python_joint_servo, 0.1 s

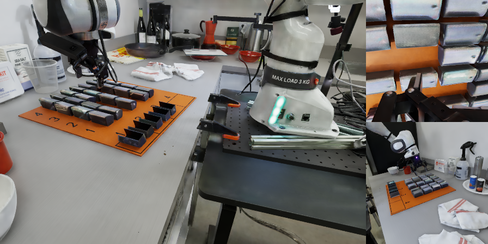R joints 59 49 -51 -120 53 154 70, 608 29 91, 20 -17 -97, 97 -9 22, 88. Camera 94 594 350, 25 -83 -50, -95 -32 5
arm.servo_j([1.033, 0.851, -0.882, -2.093, 0.924, 2.686, 1.230])
arm.gripper.move(0.088)

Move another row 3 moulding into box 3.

arm.servo_j([1.106, 1.110, -0.946, -1.952, 0.821, 2.653, 1.478])
